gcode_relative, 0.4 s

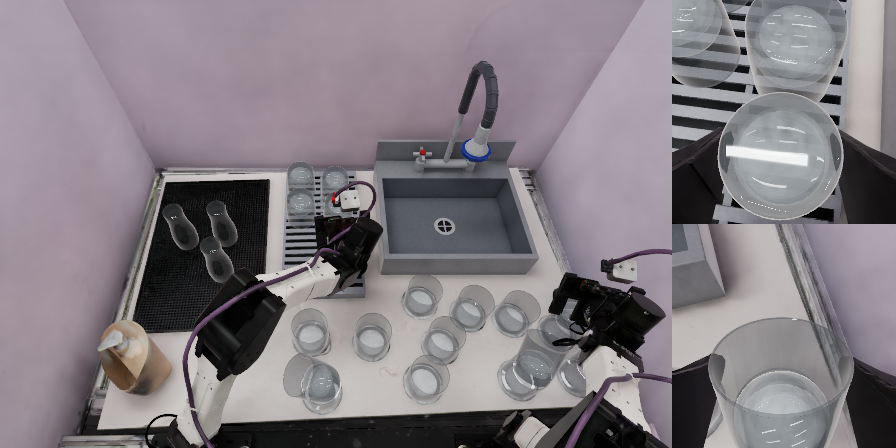R 286 -500 122, 85 -27 -45, -28 -96 5, 85. L 477 25 98, 91 15 -38, 16 -99 0, 70. Camera -85 46 934, 57 -1 -82, 0 -100 1

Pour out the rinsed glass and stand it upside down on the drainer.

T1 G91 G1 X0.1 Y0.8 Z-1.0 A0.0 B0.0 C0.0 S84.8
T2 G91 G1 X1.0 Y0.1 Z1.4 A-0.1 B-0.3 C0.1 S28.9
